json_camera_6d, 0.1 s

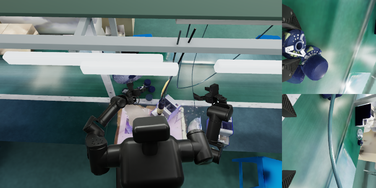R 453 -27 1230, -35 -35 87, 90 -40 20, 108. L 0 -43 1372, 32 -23 92, 93 -11 -35, 63. Camera 1204, -1 -51 -86
{"right": {"position": [0.453, -0.027, 1.230], "rotation": [-0.280, -0.849, -0.447, 0.896, -0.399, 0.196], "gripper": 0.108}, "left": {"position": [0.000, -0.043, 1.372], "rotation": [-0.185, -0.966, -0.183, 0.931, -0.112, -0.348], "gripper": 0.063}}

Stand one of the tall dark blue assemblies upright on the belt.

{"right": {"position": [0.453, -0.027, 1.230], "rotation": [-0.280, -0.849, -0.447, 0.896, -0.399, 0.196], "gripper": 0.108}, "left": {"position": [-0.009, -0.034, 1.383], "rotation": [-0.113, -0.948, -0.297, 0.949, -0.014, -0.315], "gripper": 0.050}}
